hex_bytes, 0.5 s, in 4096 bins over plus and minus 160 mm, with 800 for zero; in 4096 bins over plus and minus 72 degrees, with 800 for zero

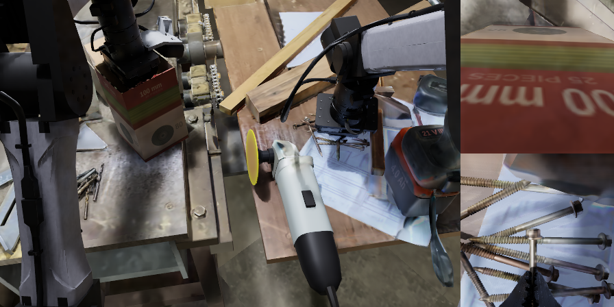R 178 544 492, 5 96 27, 98 0 -19, 4. L -197 460 544, 0 100 -2, 64 -1 -77, 22. Camera 567, -4 77 64, 100 6 0

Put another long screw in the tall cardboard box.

87D7E169281B85280BFFF8F78473F08689AD7B9C27
